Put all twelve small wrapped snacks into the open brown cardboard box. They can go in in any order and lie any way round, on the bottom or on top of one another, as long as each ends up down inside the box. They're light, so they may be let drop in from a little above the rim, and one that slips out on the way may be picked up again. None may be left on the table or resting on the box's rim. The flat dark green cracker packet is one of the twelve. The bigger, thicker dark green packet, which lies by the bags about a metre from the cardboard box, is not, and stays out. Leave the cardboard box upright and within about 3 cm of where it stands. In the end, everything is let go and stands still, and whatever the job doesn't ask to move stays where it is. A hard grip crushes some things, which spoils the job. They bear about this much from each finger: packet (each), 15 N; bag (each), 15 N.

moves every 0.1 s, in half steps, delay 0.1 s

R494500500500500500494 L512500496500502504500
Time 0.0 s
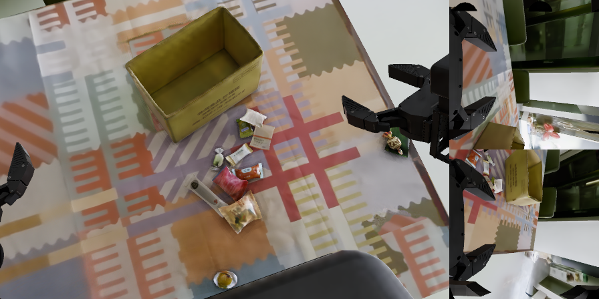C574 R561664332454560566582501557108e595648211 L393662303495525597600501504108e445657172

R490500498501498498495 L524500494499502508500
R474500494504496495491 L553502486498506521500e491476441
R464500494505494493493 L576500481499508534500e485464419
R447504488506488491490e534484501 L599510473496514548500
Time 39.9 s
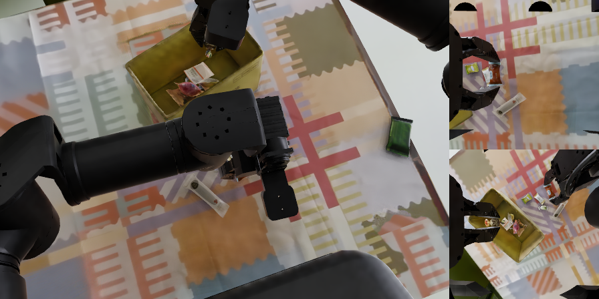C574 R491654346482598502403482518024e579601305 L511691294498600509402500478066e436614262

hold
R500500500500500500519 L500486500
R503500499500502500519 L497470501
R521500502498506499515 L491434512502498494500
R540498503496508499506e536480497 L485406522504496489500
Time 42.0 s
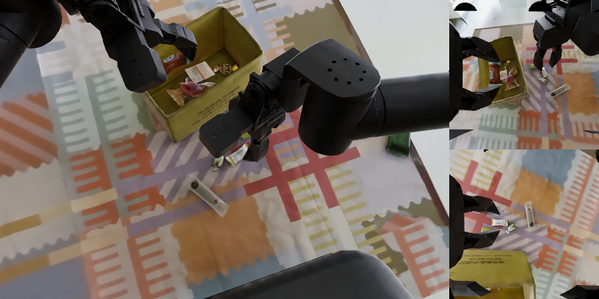C574 R506684304486599490436499577042e597613295 L475654335529594518411533469066e419594260

hold
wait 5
R504522501500500500495
R506544502500500500495
R505560498498502499495
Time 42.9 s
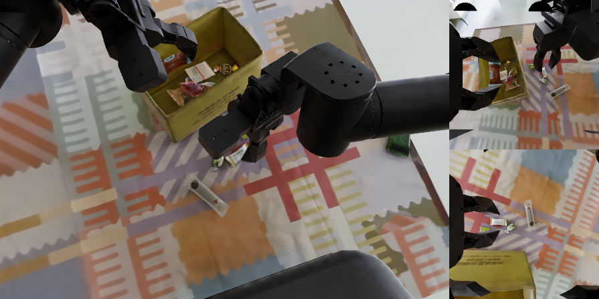C574 R505688304486598490437499577041e596614294 L476654335529594518411533470066e419594260

R501562496498502499495
R500544494498500499495
R502528494498498499495
R500512500500498500495
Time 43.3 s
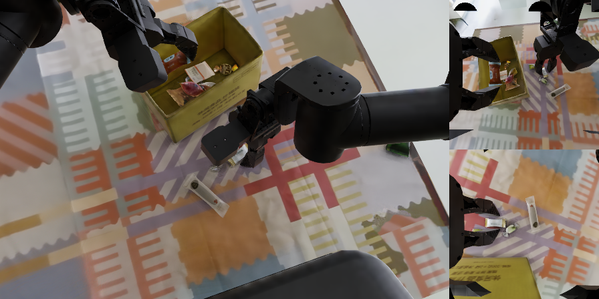C574 R506698304486598489437500578035e596618293 L476654335529594518411533470066e419594260

R500504500500500500495
R498500499500500500495
R500500500500500500495
R500500500500500500495
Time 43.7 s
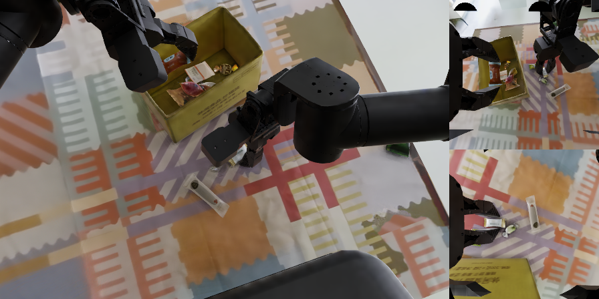C574 R506698304486598489437500578030e596618292 L476654335529594518411533470066e419594260

R500502500500500500495
R500502500500500500495
R500502500500500500495
R500502500500500500495
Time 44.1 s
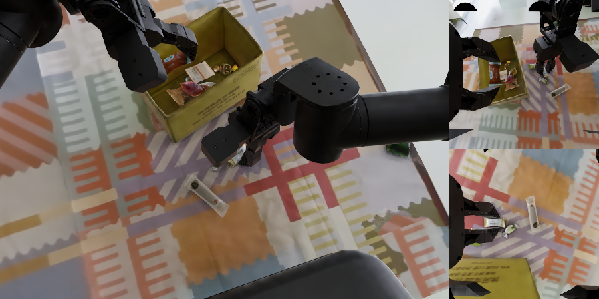C574 R506698304486598489437499578026e596618292 L476654335529594518411533470066e419594260

R502502501500500500495
R502500501500500500508
R503498499
R503478499
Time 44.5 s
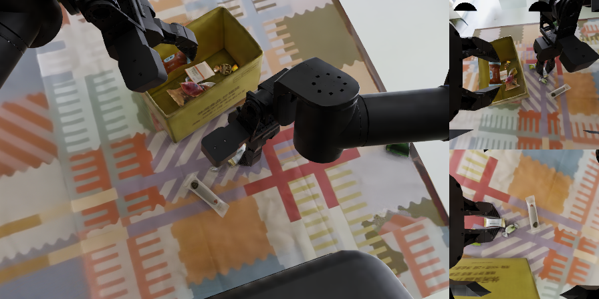C574 R506698304486598489437499577025e596618292 L476654335529594518411533470066e419594260

R502460501
R496454505
R498460506
R499476502
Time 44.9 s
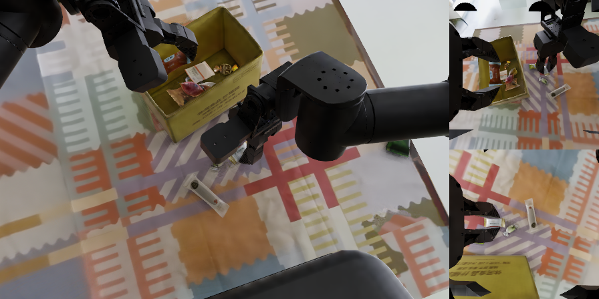C574 R506692304486598489437500577025e596616293 L476654335529594518411533470066e419594260

R499490502
R500496500
R502496501
hold
hold
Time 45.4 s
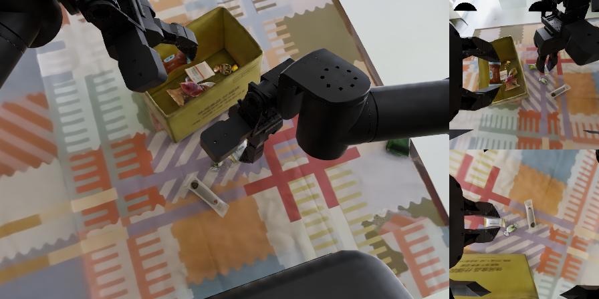C574 R506691304486598489437500578025e597616294 L476654335529594518411533470066e419594260

hold
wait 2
R499486502 L500500500500500500518
R499472502 L500500500500500500518
R494440510503502503500 L500500500500500500514
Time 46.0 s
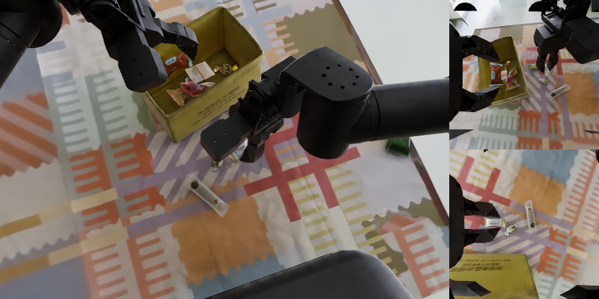C574 R506689304486598489437500577025e597614294 L476654335529594518411533470073e419594260

R493414517504504506500 L498500499500500500506
R485386537508504512500 L492494493501502503495
R480374550510506513500 L484490487501504503495
R472378575511508515500 L470476467502510507495
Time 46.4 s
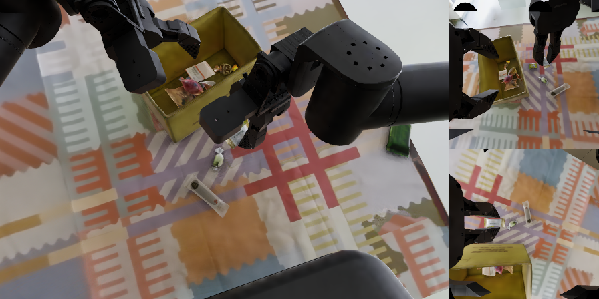C574 R504670308481598492439495579025e598609296 L475653334528594518410533471081e418594259

R465388589513508516500 L463464447500514511495
R460426613511508515500 L484462416501520513495
R453458625509506514500 L506468393502522516495
R461496616506508511500 L540508393502526518495
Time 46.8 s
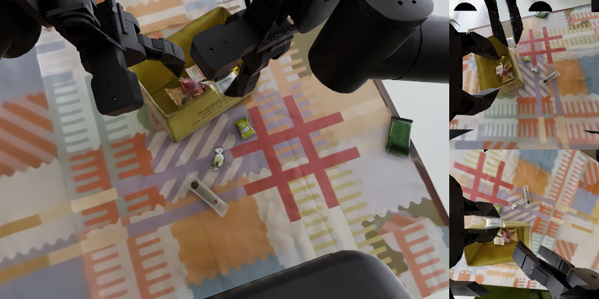C574 R497651327471596501444482581025e595603300 L470647321522596516405525480075e410592255

R465514598505506509500 L563544407500528517495
R477520564 L569582428498526516495
R486518540 L566600449498526516495
R492508516 L560612463496526516495
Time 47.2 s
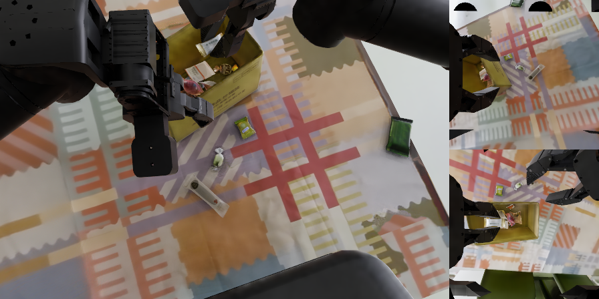C574 R491653345466594504447478582025e589604302 L481657305512598514401513499069e411595254

R498502506 L555614476494524515495
L540600486495520513495
L529586492496516511495
L517558496497510507495
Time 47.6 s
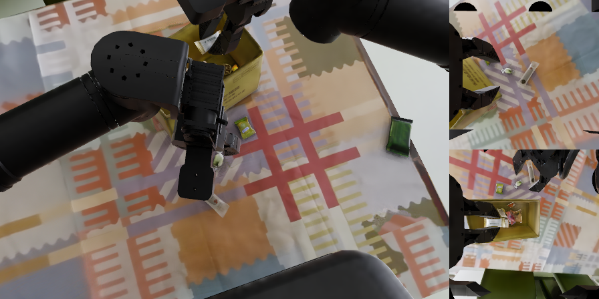C574 R491654346466594504447478582025e588604302 L492678301504599511401503515063e422602260

L510538496496506505495
L503516499497502503495
L500506500499500502495e505512498
L500500500500500500495e500512496
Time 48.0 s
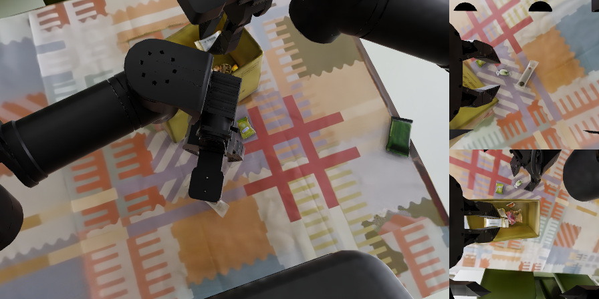C574 R491654346466594504447478582025e588604302 L493685301501600509402500519057e428605262

L501500498501500498495
L498500499500498500495
L498500499500498500495
L500500500500500500495
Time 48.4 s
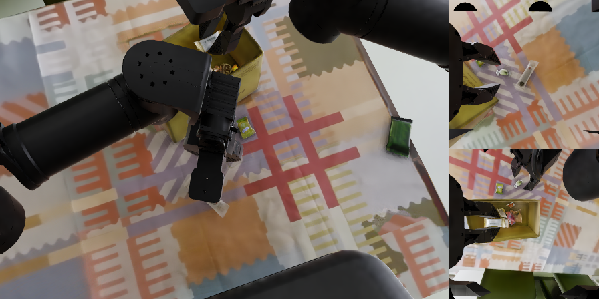C574 R491654346466594504447477582025e588604302 L493685301502600509402500519052e428606261

L500500500500500500495
L500500500500500500495
L500500500500500500495
L500500500500500500495
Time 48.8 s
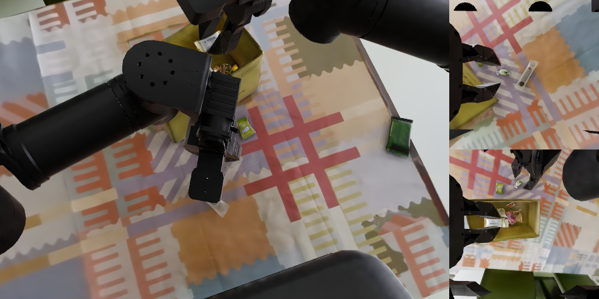C574 R491654346466594504447477582025e588604302 L493685301502600509402500519046e428607261

L500500500500500500495
hold
hold
hold
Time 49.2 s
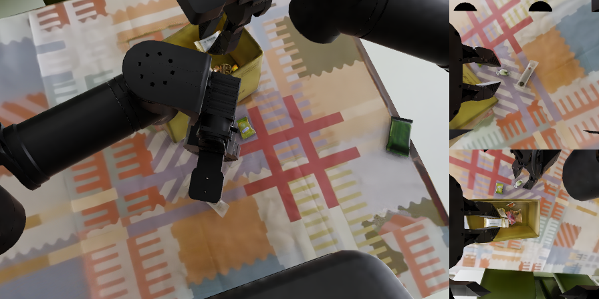C574 R491654346466594504447477582025e588604302 L493685301502600509402500519041e428607261

hold
R500500500499500502518 L503522503500500500495
R503500499499500502518 L506544507500500500495
R524502492499496497514 L506558500498500499495
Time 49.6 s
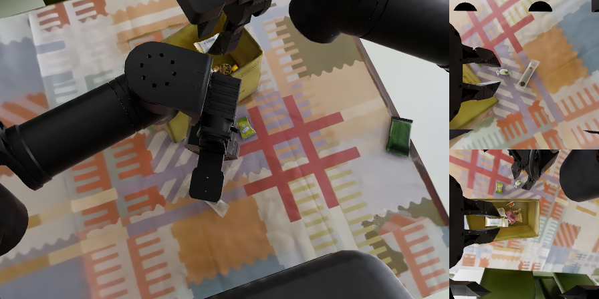C574 R491653346466594504447477582033e589604302 L494687302502600510402500519038e429608261

R542504486500492496506 L504560500498500499495
R573506477500488496509 L501544498498500499495
R599510468500484494508 L501528496498500499495
R623516467500480489513 L503512499500500500495
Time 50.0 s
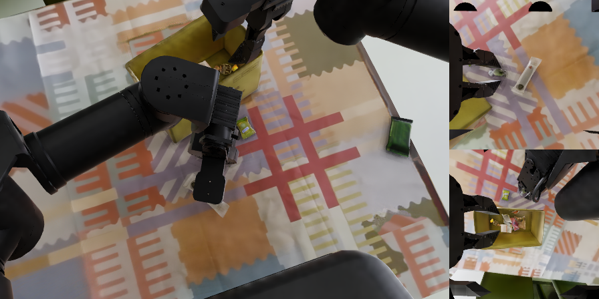C574 R501654342468595502441479577046e598602298 L494697302502600509402500519032e431612261

R629520461500478489509 L503504499500500500495
R633526462499478491513 L503500499500500500495
R634532461497478490510 L503500499500500500495
R634538461497478490507 L503500499500500500495
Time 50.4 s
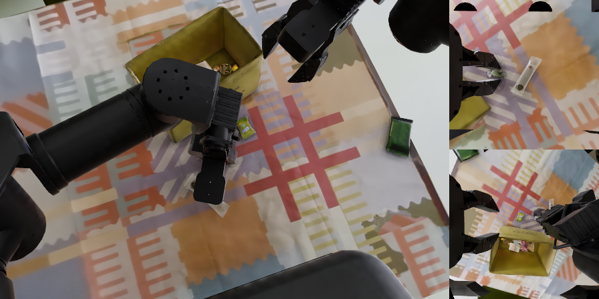C574 R527658335475597497427483566059e617597287 L494698302502600509402500519026e432612261

R632540460497478490500 L501500498500500500495
R634546461496480490500 L500500500500500500495e503510497
R631550462496480490500 L500500500500500500495e503510497
R629556461496478490500 L500502500498500499495
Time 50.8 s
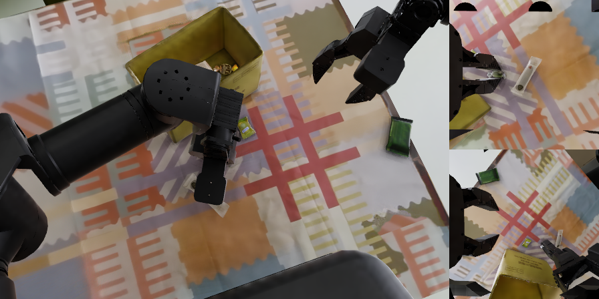C574 R553666327482598492415489552064e629589275 L494698302502600509402500519021e432613261

R628558460495478491500 L497500501500500500495
R625564461495478491500 L499500502500500500495
R622568464495480491500 L500500500500500500495
R601564469494482493500 L500482500500500500508
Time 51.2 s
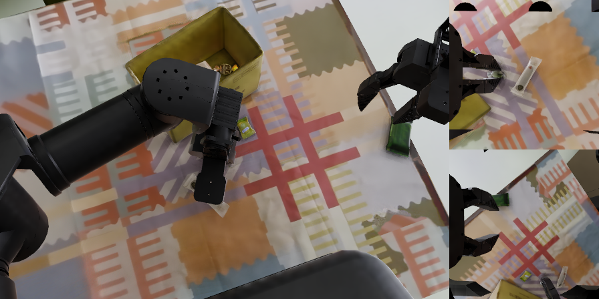C574 R578679319489599488407494536064e633585269 L494698302502600509402500519019e432613261

R584560473494484493500 L500462500
R550542481495490496500 L501456503
R529528486496494499500 L500460504
R511514494 L501476503
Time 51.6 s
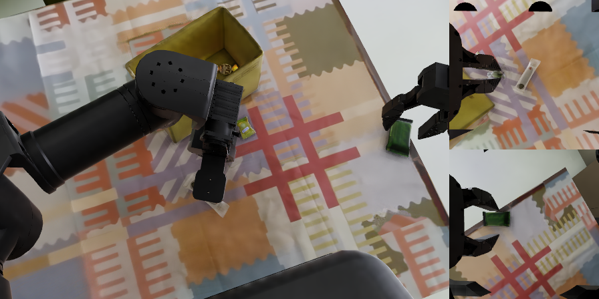C574 R592689315495599484403499526064e633586268 L494692302502600508402500519019e431611261

R503506497 L501490503
hold
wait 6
R506512502500500500495 L500494500
R512524503500500500495 L500488500
